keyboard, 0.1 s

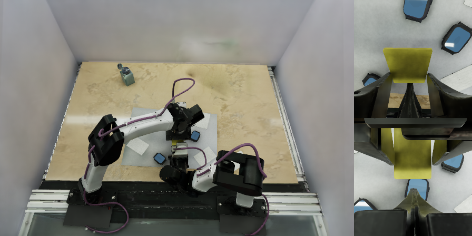R 21 917 367, -3 23 97, 100 -1 4, 0. L 20 886 415, -2 93 35, 100 1 3, 53. Camera 966, 2 86 50, 100 -2 0

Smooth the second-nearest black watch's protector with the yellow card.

R> f1 L> a1 f4 s1 x41
